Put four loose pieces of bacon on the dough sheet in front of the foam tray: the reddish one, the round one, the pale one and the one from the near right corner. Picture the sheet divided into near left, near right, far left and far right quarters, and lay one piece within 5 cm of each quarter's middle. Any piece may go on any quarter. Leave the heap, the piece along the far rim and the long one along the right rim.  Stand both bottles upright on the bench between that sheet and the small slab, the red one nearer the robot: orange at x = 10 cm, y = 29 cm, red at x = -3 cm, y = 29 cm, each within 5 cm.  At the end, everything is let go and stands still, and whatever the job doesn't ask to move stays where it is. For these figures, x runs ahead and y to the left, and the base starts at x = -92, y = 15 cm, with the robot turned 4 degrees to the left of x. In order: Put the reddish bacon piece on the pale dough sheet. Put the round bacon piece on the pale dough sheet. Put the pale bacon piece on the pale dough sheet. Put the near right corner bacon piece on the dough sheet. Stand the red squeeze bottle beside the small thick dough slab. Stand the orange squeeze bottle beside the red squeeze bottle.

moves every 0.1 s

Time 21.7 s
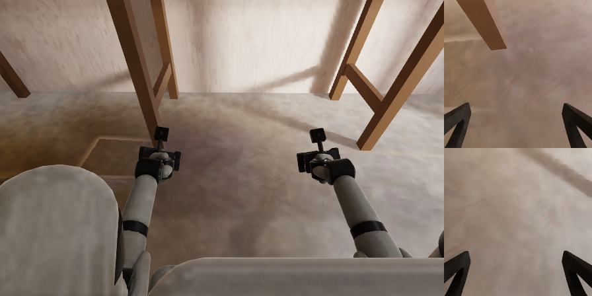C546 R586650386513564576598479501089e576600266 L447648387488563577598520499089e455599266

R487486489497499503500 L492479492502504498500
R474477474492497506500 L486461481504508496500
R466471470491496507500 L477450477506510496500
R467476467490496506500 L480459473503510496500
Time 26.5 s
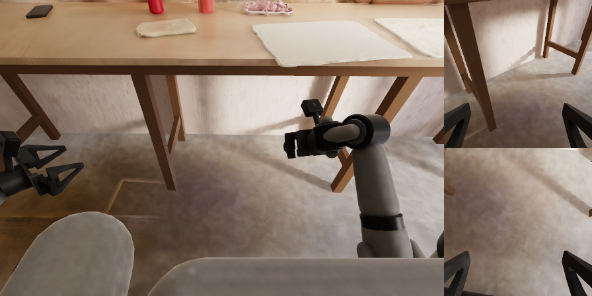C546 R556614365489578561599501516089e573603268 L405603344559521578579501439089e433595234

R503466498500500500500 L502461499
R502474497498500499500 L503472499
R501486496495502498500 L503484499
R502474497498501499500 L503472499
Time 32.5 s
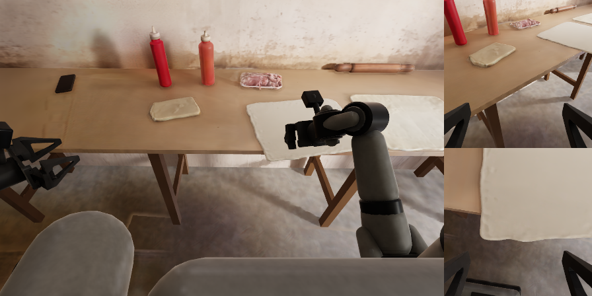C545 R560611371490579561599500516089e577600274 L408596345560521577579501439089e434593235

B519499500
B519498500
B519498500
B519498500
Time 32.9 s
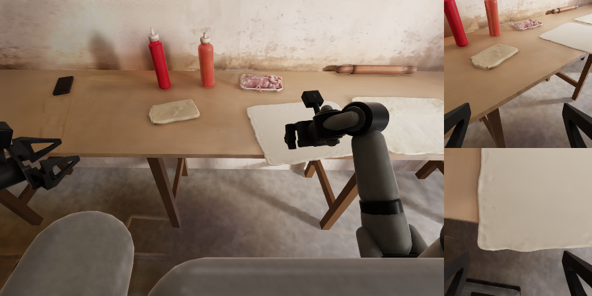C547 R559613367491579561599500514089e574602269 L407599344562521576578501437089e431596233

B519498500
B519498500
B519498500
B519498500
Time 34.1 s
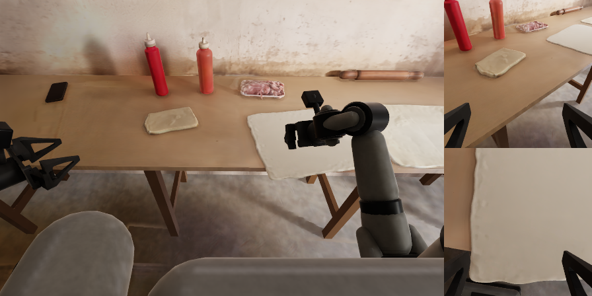C546 R558614369491579561599500515089e575603271 L406599344560521577578501438089e432596234

B519498500
B519498500
B519498500
B519498500
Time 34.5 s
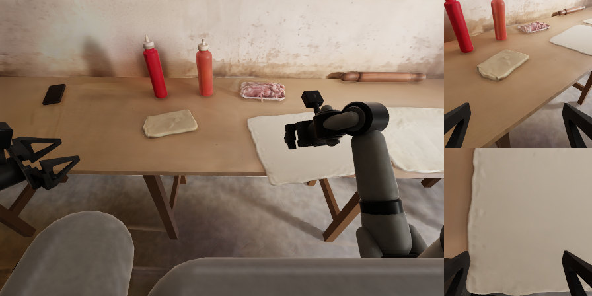C546 R559612370490579561599500515089e576601272 L407597344560521577579501438089e433594234

B519498500
B519498500
B519498500
B519498500
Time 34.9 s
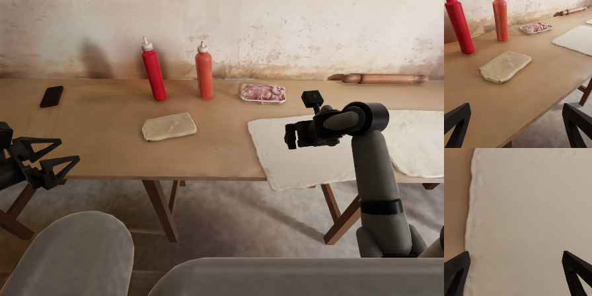C547 R559615369491579561599500515089e575604271 L407601344560521577579501438089e433598234

B519499500
B519499500
B519498500
B519498500
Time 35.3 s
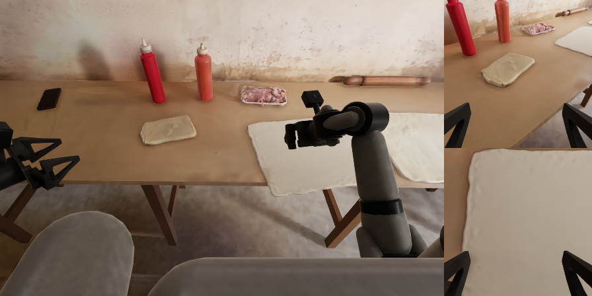C546 R556608371491579561599500514089e571596273 L404593348561521576578501437089e428590237

B519498500
B519498500
B519498500
B519498500
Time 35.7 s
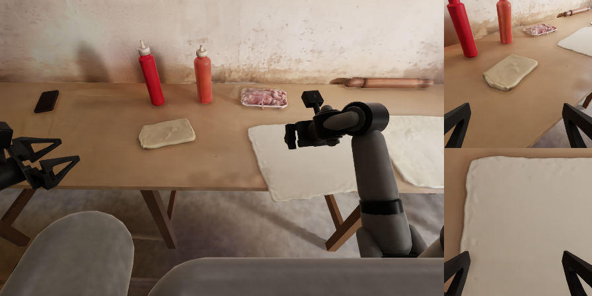C546 R553614370490579561599500515089e570602273 L401599345560521577579501438089e427596235

B519498500
B519498500
B519499500
B519499500
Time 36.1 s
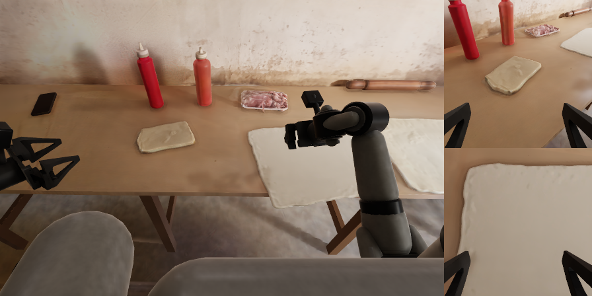C546 R557614371490579561599500515089e574603273 L405599345560521577579501438089e431596235

B519499500
B519498500
B518498500
B518498500
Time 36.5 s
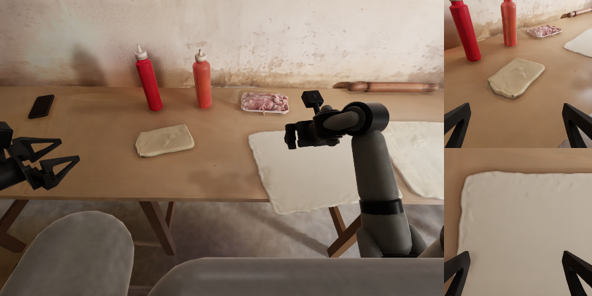C546 R559612370491579561599500515089e575601273 L407598345560521577579501438089e433595235

B519498500
B519498500
B519498500
B519498500
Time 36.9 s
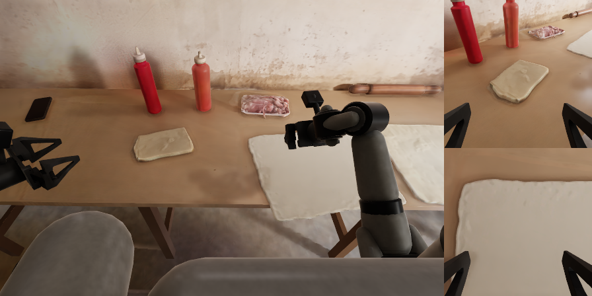C546 R557617371490579561599500516089e574606274 L405603345560521578579501439089e432600235

B519498500
B519498500
B519498500
B519498500
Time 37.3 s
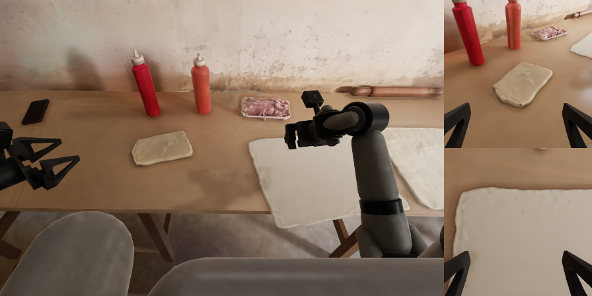C545 R557610369491579561599500514089e572599271 L405595346561521576578501437089e429593235

B519498500
B519499500
B519499500
B519498500
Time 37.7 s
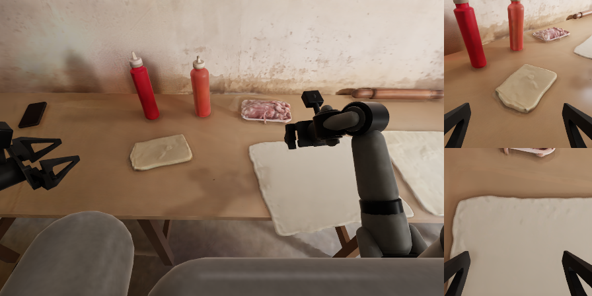C546 R557613370490579561599500515089e573602273 L405598345560521577579501438089e431595235

B519498500
B519498500
B519498500
B519498500
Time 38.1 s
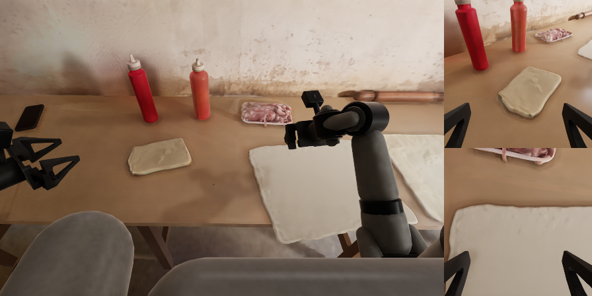C546 R560613371491579561599500515089e576602273 L407598346560521577578501438089e433595236

B519498500
B519498500
B519498500
B519499500
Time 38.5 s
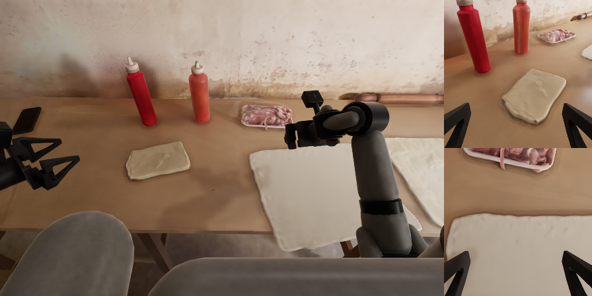C547 R558614369491579561599500515089e574603271 L406599344561521577578501438089e431596234

B519499500
B519499500
B519498500
B519498500
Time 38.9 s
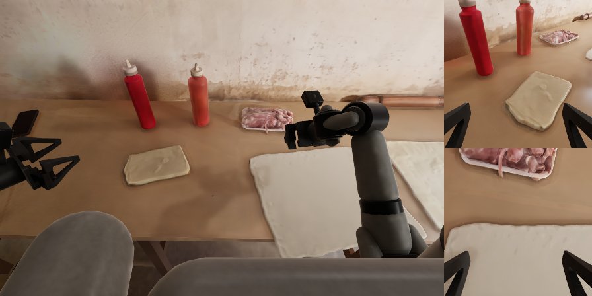C546 R558615368490579561599500515089e575604271 L406600343560521577579501438089e432597233

B519498500
B519498500
B519498500
B519498500
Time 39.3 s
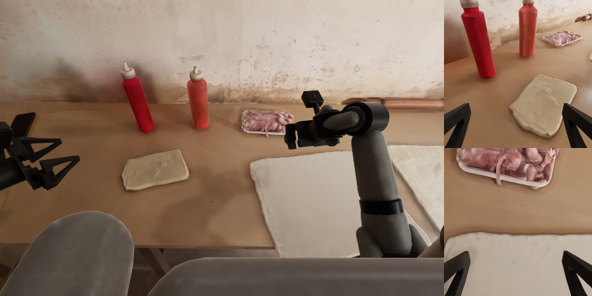C546 R557612368490579561599500515089e573600270 L405597343560521577579501438089e431594232

B519498500
B519498500
B519498500
B519498500
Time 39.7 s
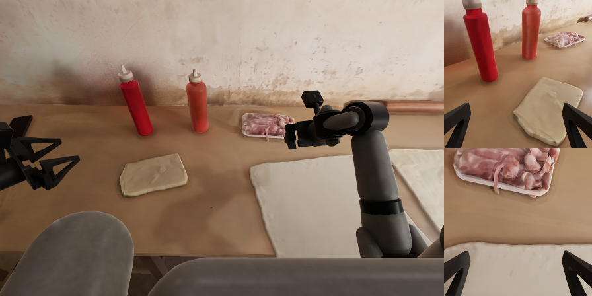C547 R557613369491579561599500515089e573602271 L405598345561521577578501438089e431595234

B519498500
B519498500
B519498500
B519499500
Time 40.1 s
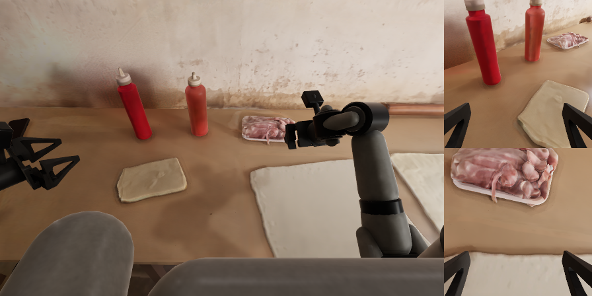C546 R558611373491579561599500515089e574599275 L406596349561521577578501438089e431593238

B519499500
B519499500
B519498500
B519498500
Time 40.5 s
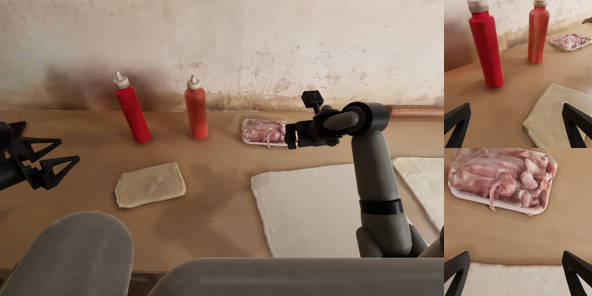C546 R555614369490579561599500515089e572602272 L403599344560521577579501438089e429596234

B519498500
B519498500
B519498500
B518498500
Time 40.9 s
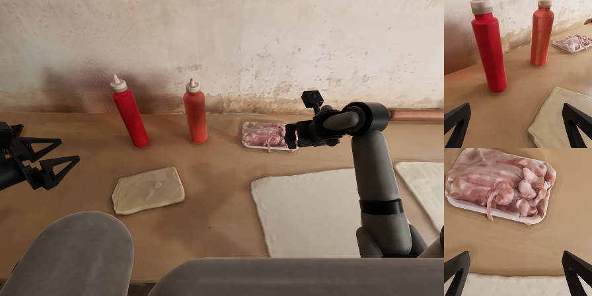C546 R556612372489579561599500517089e574601274 L405597344559521578580501440089e433594234

B518498500
B518498500
B519498500
B519498500
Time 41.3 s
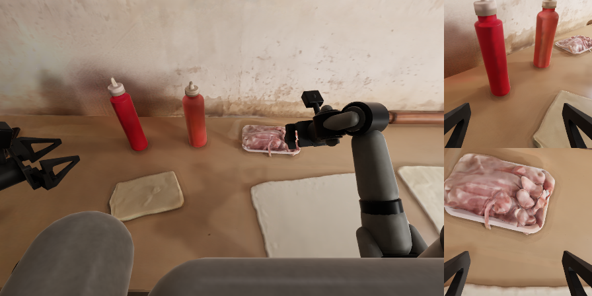C546 R556609371490579561599500516089e573598274 L405595345560521577579501439089e431592235

B519498500
B519498500
B519498500
B519499500
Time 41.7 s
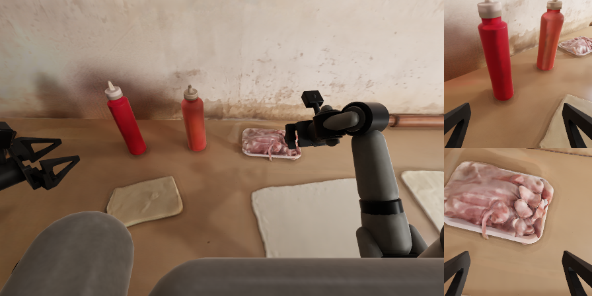C547 R557613368490579561599500515089e574601271 L405598343560521577579501438089e431595233

B519499500
B519499500
B519498500
B519498500
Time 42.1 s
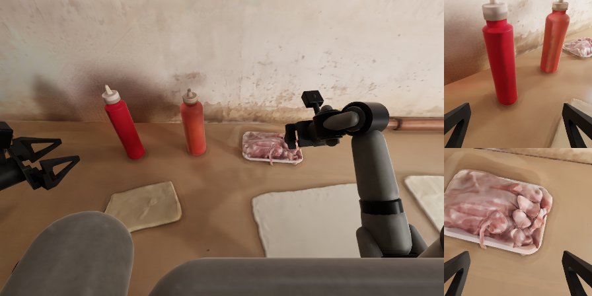C546 R557613369491579561599500515089e573601272 L405598345560521577579501438089e431595234

B514498500
B509499500
hold
hold
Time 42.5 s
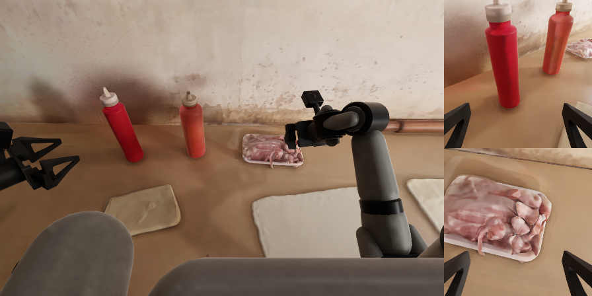C546 R557613368491579561599500514089e573602271 L405598345561521577578501438089e430596234

hold
hold
R497501502498493498461
R494503504496485497461
R493503506495482496476
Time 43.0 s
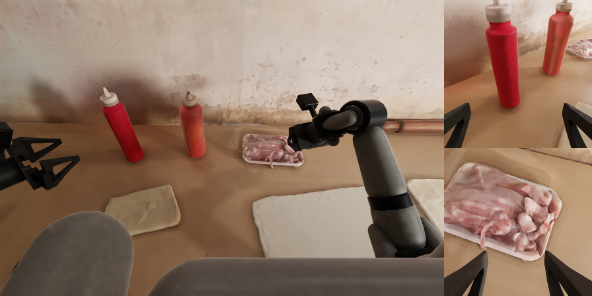C546 R555616369485582555596499527051e581597273 L405598345561521577578501438089e430596234

R496499508497483496500
R495501506496482496500
R497501505496482495500
R499499506496483495500
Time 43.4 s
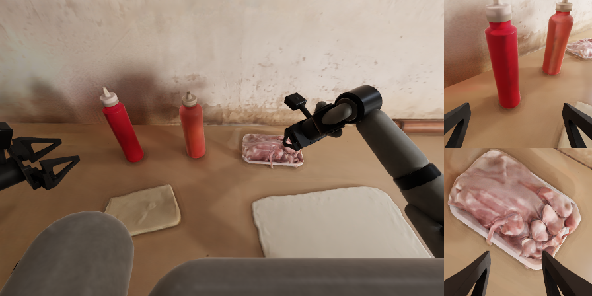C546 R551618370475586544586499552049e595581279 L405598345561521577578501438089e430596234

R500498507497483495500
R502498507497483495500
R502498507497483495500
R501497507497483495500
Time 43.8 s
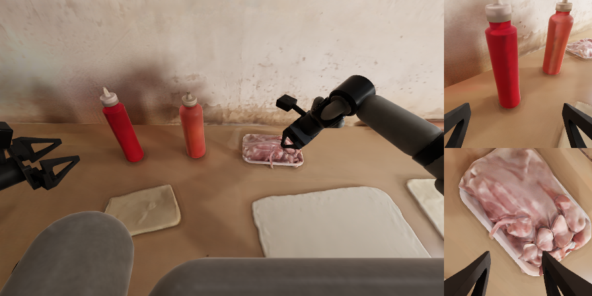C546 R549620371470590531570499572049e601564285 L405598345561521577578501438089e430596234

R500497507497483495500
R499497506497483496500
R499498506497483496500
R494504507498487497500
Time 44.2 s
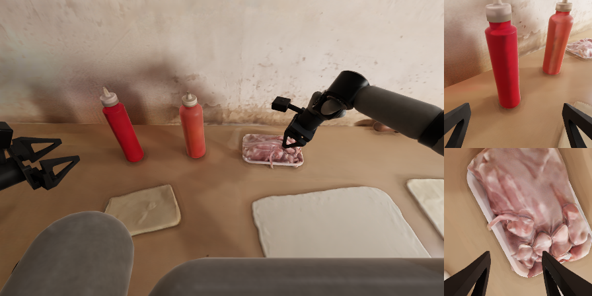C546 R550621373470593519552499586049e599554289 L405598345561521577578501438089e430596234

R490509508499492499500
R487511506499495500500
R490511503499496499500
R494506501499497500500
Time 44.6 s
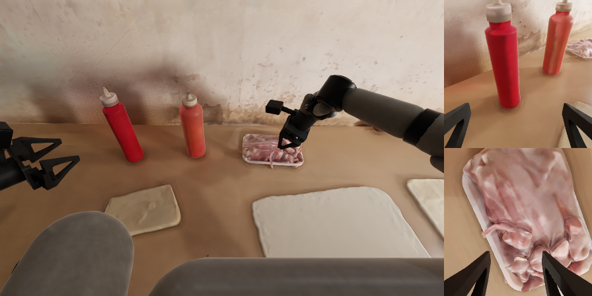C546 R547625375470594516546500589049e596555292 L405598345561521577578501438089e430596234

R495505500
R498506500
R498507500
R498506501
